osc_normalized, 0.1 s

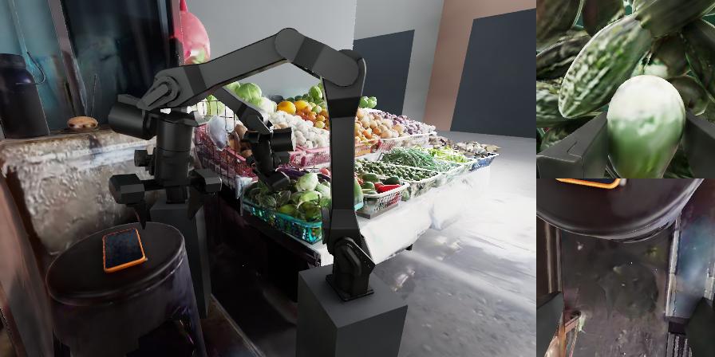R -191 -21 115, -12 18 -98, 99 -10 -14, 86. L 205 70 47, 40 11 -91, -30 -93 -24, 35. Camera -388 -464 343, 70 64 -32, 67 -74 -1

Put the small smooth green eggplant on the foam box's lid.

[0.000, 0.000, 0.000, 0.000, 0.000, 0.000, -1.00, -0.001, -0.002, 0.071, -0.034, -0.012, -0.010, 0.31]
